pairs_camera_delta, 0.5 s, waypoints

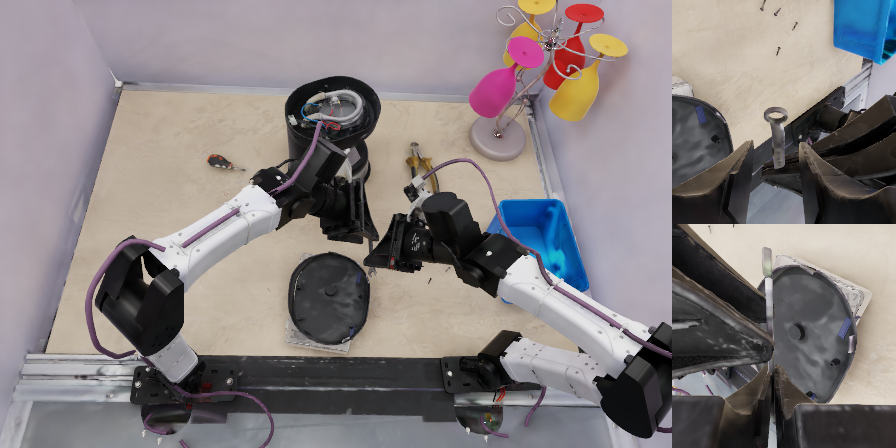R 66 66 864, -72 -5 69, 67 19 71, 3. L 57 20 868, 65 20 73, 76 -20 -62, 31. Camera 956, 5 -46 -88

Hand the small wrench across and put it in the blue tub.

R: position x=+35 y=-6 z=-1 rotation rx=+0.3 ry=-0.2 rz=+0.1 grip=-3 | L: position x=-109 y=+2 z=-18 rotation rx=-3.1 ry=-13.6 rz=+9.5 grip=+1
